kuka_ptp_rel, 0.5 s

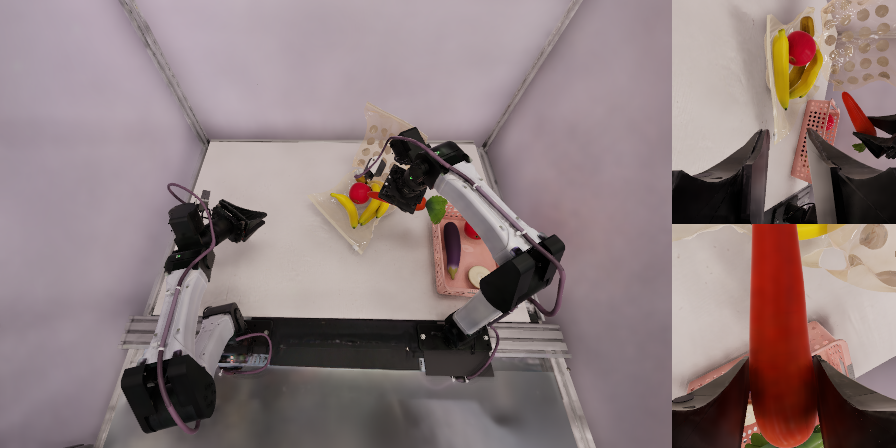R joints 29 95 96 -69 3 -38, 321 -165 203, 36 13 -92, 86 -42 28, 43. L joints 13 48 31 -10 38 -59, 277 245 182, 82 -41 -39, 23 -39 89, 27. Camera -122 16 838, 50 2 -87, 2 -100 -1

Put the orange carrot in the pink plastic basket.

R: PTP_REL {A1 -22.29, A2 -18.13, A3 -18.76, A4 2.15, A5 -4.22, A6 4.88}
R: GRIP(35.8)
L: GRIP(26.1)
